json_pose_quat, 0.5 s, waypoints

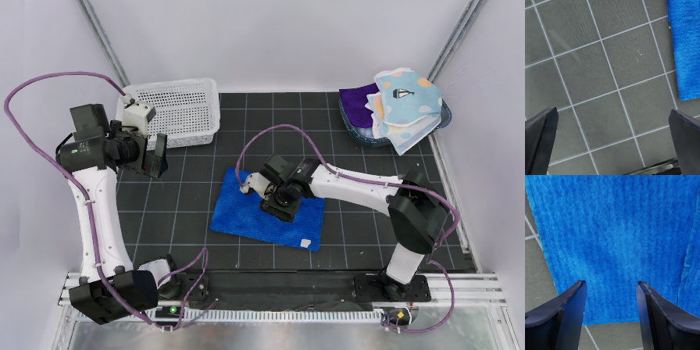R 203 -13 82, 11 30 -95, 96 -29 2, 41. L 256 333 282, 64 -22 -73, -33 -95 0, 86. Camera -176 37 949, 50 2 -86, 1 -100 -1
{"right": {"position": [0.203, -0.013, 0.082], "rotation": [0.088, -0.791, -0.591, -0.132], "gripper": 0.041}, "left": {"position": [0.256, 0.333, 0.282], "rotation": [0.059, 0.918, -0.155, 0.360], "gripper": 0.086}}

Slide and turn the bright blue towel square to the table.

{"right": {"position": [0.301, -0.038, 0.073], "rotation": [0.100, -0.778, -0.608, -0.122], "gripper": 0.042}, "left": {"position": [0.257, 0.333, 0.282]}}
